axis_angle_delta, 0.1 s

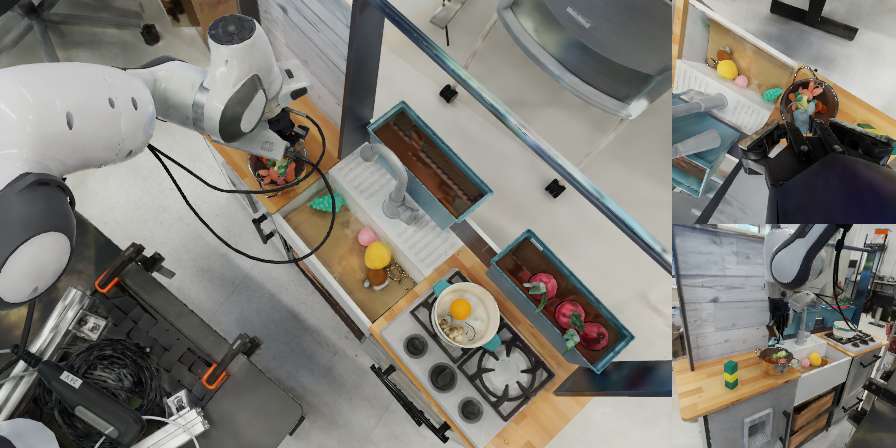R 691 98 120, 4 -15 -99, -36 92 -16, 25. Camera 422 -280 1064, 22 19 -96, 66 -75 0

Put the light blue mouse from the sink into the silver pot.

position: 2.1 -0.2 -1.6; rotation: -0.97 0.18 0.18 5.2; gripper: 0.0
